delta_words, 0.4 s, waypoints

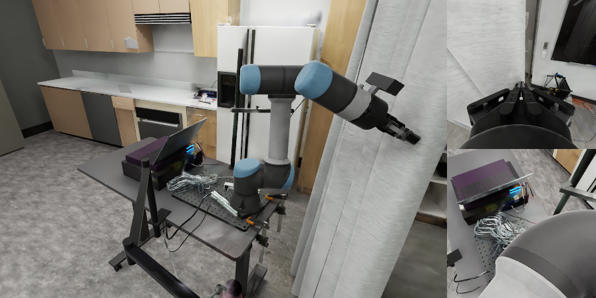R 441 225 521, 89 46 -5, -6 1 -100, 1. Camera 785, 0 44 90, 100 0 0

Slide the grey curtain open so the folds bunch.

R right 20 up 3 away 34 tipnear 1 close 1
